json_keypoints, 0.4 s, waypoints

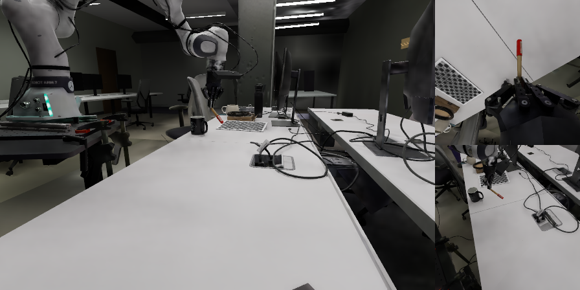R 576 259 179, -11 15 -98, -85 -53 2, 10. Camera 507 -928 288, 8 96 -25, 100 -8 -1
{"arm": {"points": [589.5, 240.8, 297.1, 588.5, 267.0, 179.1, 563.2, 251.2, 179.6]}}

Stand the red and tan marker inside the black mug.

{"arm": {"points": [549.6, 358.3, 335.5, 520.1, 417.7, 235.0, 503.6, 406.3, 235.1]}}
